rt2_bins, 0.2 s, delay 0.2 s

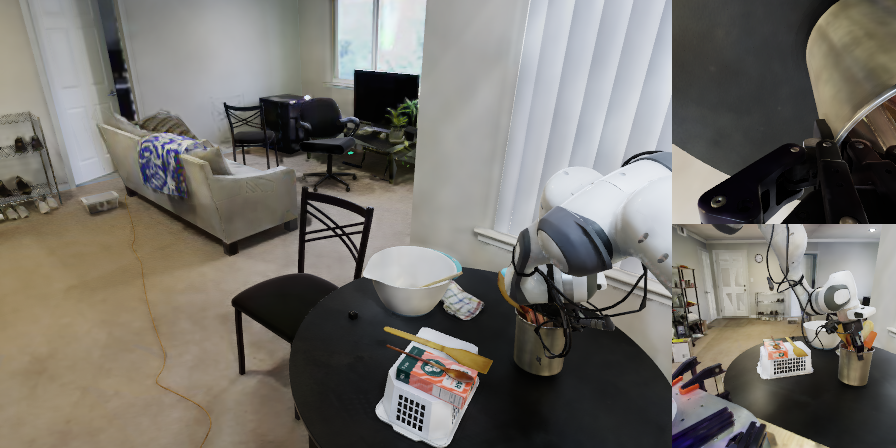R 628 -310 157, 6 -32 -95, 96 27 -4, 5. Camera -114 534 904, 87 -25 -41, -28 -96 -1

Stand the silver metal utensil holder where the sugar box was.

0 114 144 128 129 129 111 255
